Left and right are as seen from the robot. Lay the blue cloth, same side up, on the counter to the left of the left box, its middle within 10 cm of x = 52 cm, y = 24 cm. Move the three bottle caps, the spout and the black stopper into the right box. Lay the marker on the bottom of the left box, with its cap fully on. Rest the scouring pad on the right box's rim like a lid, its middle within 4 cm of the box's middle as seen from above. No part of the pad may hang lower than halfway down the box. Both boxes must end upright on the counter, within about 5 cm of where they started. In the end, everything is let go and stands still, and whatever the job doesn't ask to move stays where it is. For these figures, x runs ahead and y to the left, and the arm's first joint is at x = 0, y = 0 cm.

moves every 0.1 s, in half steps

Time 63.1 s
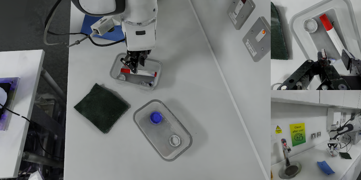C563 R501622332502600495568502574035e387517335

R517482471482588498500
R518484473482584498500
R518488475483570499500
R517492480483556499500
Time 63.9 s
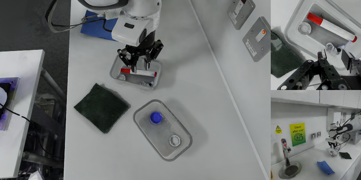C563 R502619328501599490595502533035e387518337

R510500491490506504500
R512500492490504504500
R512500495493504504500
R510500496494502503500
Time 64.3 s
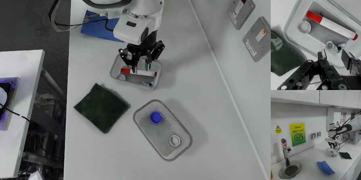C563 R503619328500599486595504531035e389519338

R506500497
hold
hold
hold
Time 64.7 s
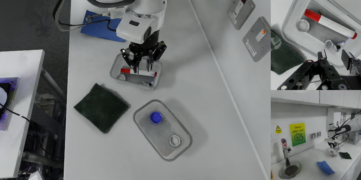C563 R504619327499599485595505530035e390520339

hold
hold
R496498501
R496498501
R496498501
R496498501
R496498501
R496498501
R496498501
R496500501
R496500501
R496500501
R496502501
R496502501
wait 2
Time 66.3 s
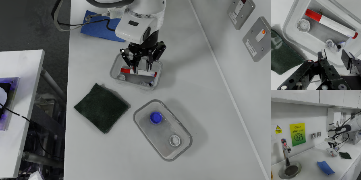C563 R504619327499599485595505530035e389520339

hold
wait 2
R503524503
R503546506
R505568506
